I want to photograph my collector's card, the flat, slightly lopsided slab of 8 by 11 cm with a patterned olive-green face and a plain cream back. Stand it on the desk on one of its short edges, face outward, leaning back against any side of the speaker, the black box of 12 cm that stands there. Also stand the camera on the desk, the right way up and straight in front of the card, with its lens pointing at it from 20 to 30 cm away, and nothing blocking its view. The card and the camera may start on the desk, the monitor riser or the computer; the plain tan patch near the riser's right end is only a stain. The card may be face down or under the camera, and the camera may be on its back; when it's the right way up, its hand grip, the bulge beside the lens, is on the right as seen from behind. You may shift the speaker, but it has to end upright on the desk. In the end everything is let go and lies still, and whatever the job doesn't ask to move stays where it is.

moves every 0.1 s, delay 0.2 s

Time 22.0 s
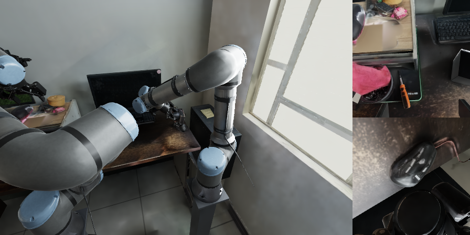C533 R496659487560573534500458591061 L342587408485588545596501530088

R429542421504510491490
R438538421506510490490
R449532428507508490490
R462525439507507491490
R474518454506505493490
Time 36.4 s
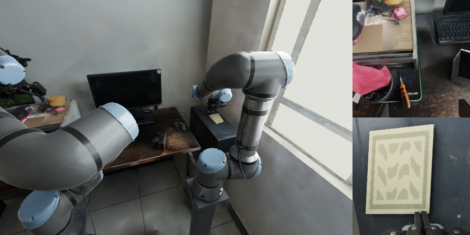C533 R559659503493597522406501466001 L342587408485588545596501530088

R501501497
R501501498
R501501498
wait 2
R502496497500500500540
R503490496500500500540
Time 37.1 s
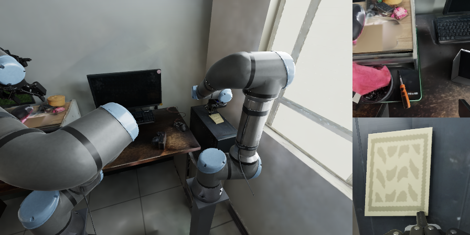C533 R560660502493597522406501466000 L342587408485588545596501530088

R506488492499500500540
R508487489500500500540
R510489486500501500540
R511492483499501500540
R512496481499501500540
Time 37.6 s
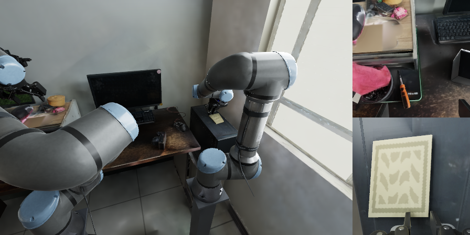C533 R561657500493597522406501466034 L342587408485588545596501530088

R513498480499500500540
R513499480499500500538
R513500480499500500523
R510500484499500500510
R510500485499500500507
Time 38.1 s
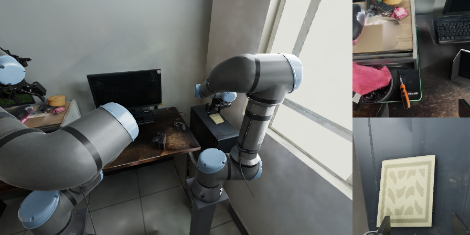C533 R565656495493598521406501466079 L342587408485588545596501530088

R509500486
R509500487
R509500487
R508500488
R508500489
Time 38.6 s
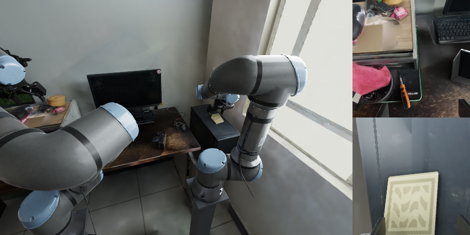C533 R568656490493598520406501466087 L342587408485588545596501530088

R507500490
R506500491
R506500491
R505500492499501500500
R505500492
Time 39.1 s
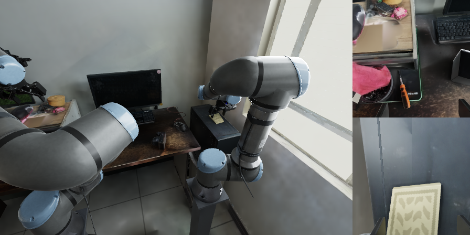C533 R570656487493598520406501466087 L342587408485588545596501530088

R504500493
R504500494
R503500495
R503500496
R503500496
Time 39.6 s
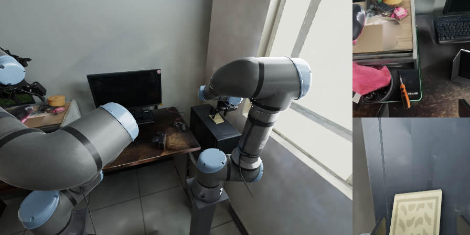C533 R571656485494598519406500467087 L342587408485588545596501530088

R503500496
R503500496
R503500496
R502500496
R502500496
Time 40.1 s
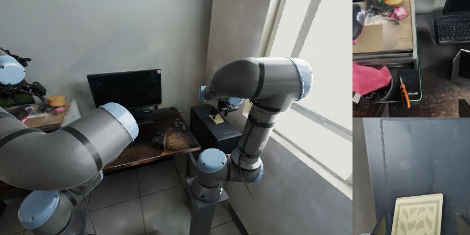C533 R572656484494598519406500467087 L342587408485588545596501530088

R502500497
R502500497
R503500497
R503500497
R502500497
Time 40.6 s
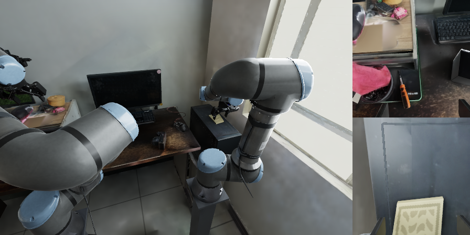C533 R573656483494598519406500467087 L342587408485588545596501530088

R502499497
R501499498
hold
hold
hold
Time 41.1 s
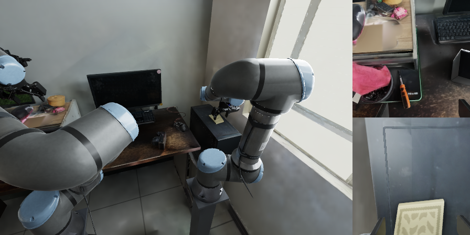C533 R573656482494598519406500467087 L342587408485588545596501530088

hold
R500505503
R499509505
R498513507
R498517508
R498517507
R498516506
R498514504
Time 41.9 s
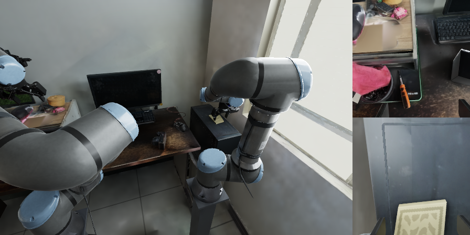C533 R573659483494598519406500467087 L342587408485588545596501530088

R498513503
R499510502
R499507502
R499504501499500500460
R499503501499500500460
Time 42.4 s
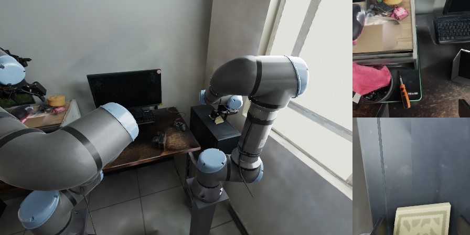C533 R573662484494598519406500467087 L342587408485588545596501530088

R500502501499500500460
hold
R500500501500500500460
R500500501500500500460
R500500500500500500460
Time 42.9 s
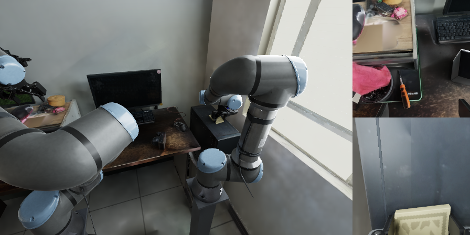C533 R573663484493598519406500467068 L342587408485588545596501530088

R500500500500500500460
R500496500
R500491500
R500487500
R500483500
R500481501
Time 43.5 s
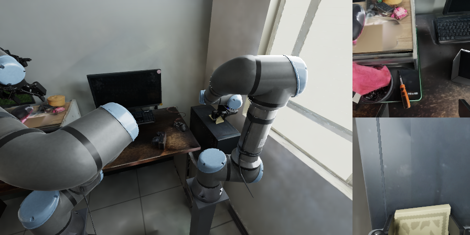C533 R573663484493598518406500467068 L342587408485588545596501530088

R500480500
R500479500
R500479500
R500484500
R500488501
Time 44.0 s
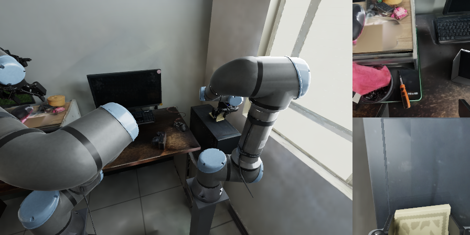C533 R573657484493598518406500467068 L342587408485588545596501530088

R500493501
R500495501
R500497500
R500498500
hold
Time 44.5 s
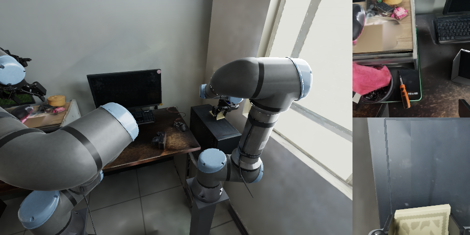C533 R573655484493598518406500467068 L342587408485588545596501530088

hold
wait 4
R498500501500498500490
R493500504501494500490
R485498508503488499490
R475497514505480498490
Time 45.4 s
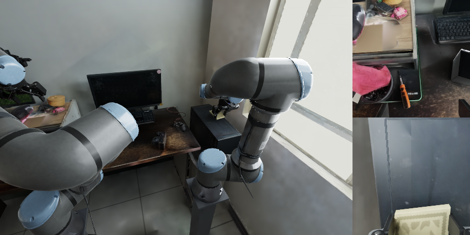C533 R573654485493598519406500467068 L342587408485588545596501530088

R465496519507472498490
R454494524509464497490
R444492527511457496490
R434491529512450495490
R425490529514445494490
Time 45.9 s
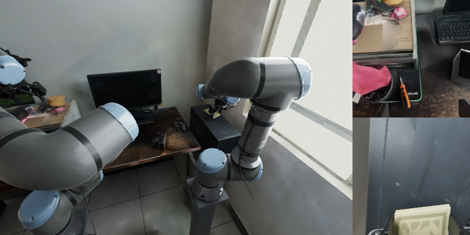C533 R563653490490597523418505443068 L342587408485588545596501530088

R418488528516441493490
R412487525518439492490
R408486522520437492490
R405485517521437492490
R404484513522437492490
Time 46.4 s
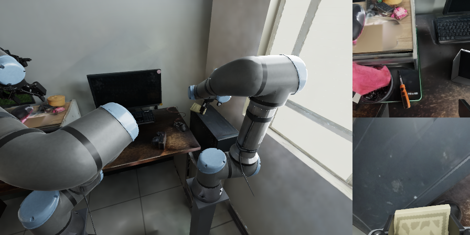C533 R542649497482594530458520412068 L342587408485588545596501530088

R405484508522439492490
R408484503522442492490
R413485499522445492490
R420486496521450493490
R428487493519455494490
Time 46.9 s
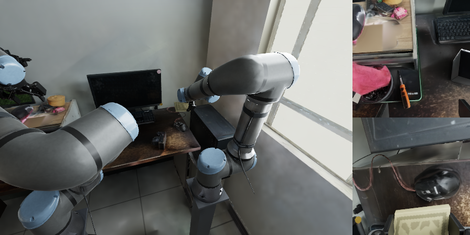C533 R514644501468588534520542411068 L342587408485588545596501530088

R439489492517462495490
R451491493514470496490
R464494494510478497490
R477497496507486498490
R487499497504492499490
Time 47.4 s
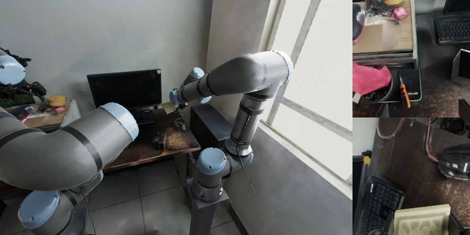C533 R494640500458584535557554438068 L342587408485588545596501530088

R493500498502496499490
R496501499
R498501500
hold
R498501500500498500490
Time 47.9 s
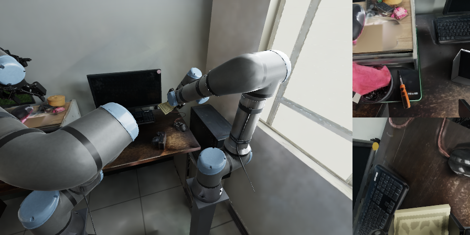C533 R489639499456583535563556446068 L342587408485588545596501530088

R493503501502495500490
R484505501504491499490
R472507501507485498490
R460510500511478498490
R449512499514472497490
R439515496518467497490
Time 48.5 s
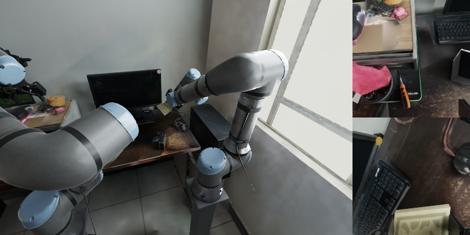C533 R485641499454582534568557454068 L342587408485588545596501530088

R431518492521462496490
R423520487524458496490
R418522482527455496490
R414524476529452496490
R412525470532451497490
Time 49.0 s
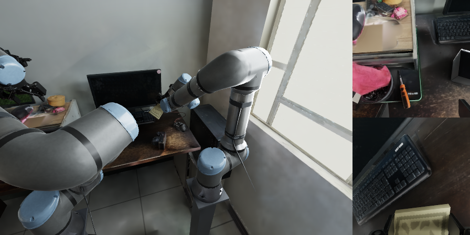C533 R468645497445577532579560490068 L342587408485588545596501530088

R412526464533450498490
R414526458535450498490
R417526453535451499490
R422526449535452500490
R427525446535454501490
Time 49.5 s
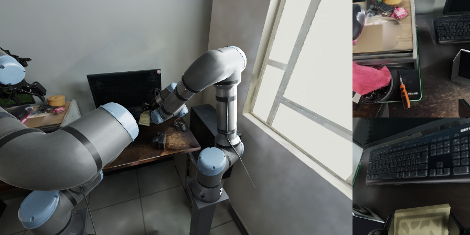C533 R439653487432569524568549554068 L342587408485588545596501530088

R434524445534457502490
R441522445532460503490
R449520447529464503490
R457518451526469504490
R465515457522474503490
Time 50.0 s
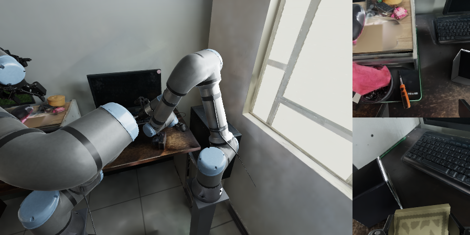C533 R420659473423562514537526589068 L342587408485588545596501530088

R473512465518479503490
R481509474513485502490
R488506483508490502490
R493504490505494501490
R497502495502497501490
